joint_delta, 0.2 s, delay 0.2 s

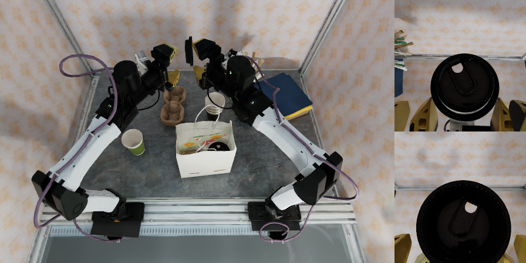R joints 38 84 87 -3 -2 90, 378 -3 452, 77 64 -2, -1 -1 -100, 86. L joints -26 76 79 -4 9 -89, 368 54 449, 77 -64 -3, 2 -1 100, 82. Camera -176 -15 970, 49 1 -87, 0 -100 -1

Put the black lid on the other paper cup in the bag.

R500500498499501499496 L499499503503501501500
